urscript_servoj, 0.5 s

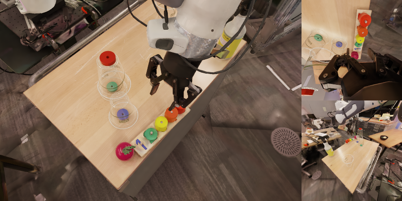R joints 20 55 -33 -60 8 109 88, 761 -63 133, -5 -33 -94, 100 -4 -4, 62. Camera 897 -267 601, -30 34 -89, 74 67 1
servoj([0.3481, 0.9524, -0.5821, -1.0500, 0.1408, 1.9018, 1.5430])
rq_move(73)

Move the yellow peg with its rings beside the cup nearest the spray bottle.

servoj([0.3209, 1.0959, -0.5907, -0.8955, 0.1255, 1.9034, 1.6121])
